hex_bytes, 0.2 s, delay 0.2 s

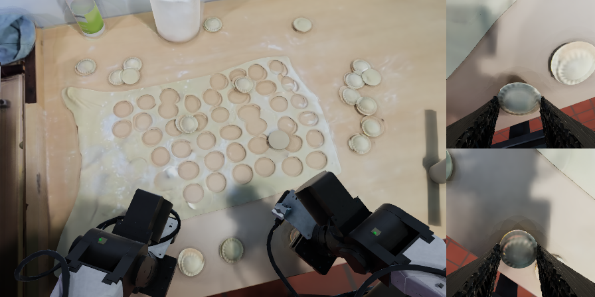R 156 666 90, -17 98 12, 62 1 78, 46. L -131 666 30, 0 100 -1, 95 0 -31, 50. Camera 696, 0 92 38, 100 0 0

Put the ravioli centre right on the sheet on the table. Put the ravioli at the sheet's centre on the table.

7FB8008338008008008E17FF80183F8167F7801816
